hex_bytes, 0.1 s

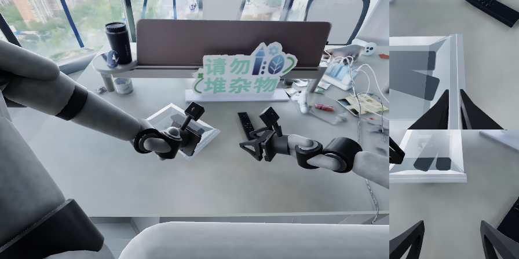R 183 462 414, -66 50 56, 65 1 76, 62. L 16 470 426, 50 63 59, 75 1 -66, 12. Base. Camera 546, 2 71 70, 100 -2 0

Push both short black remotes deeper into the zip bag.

81B81E7F87F18097F24D881C7F577180B7F47FBDAE800800800
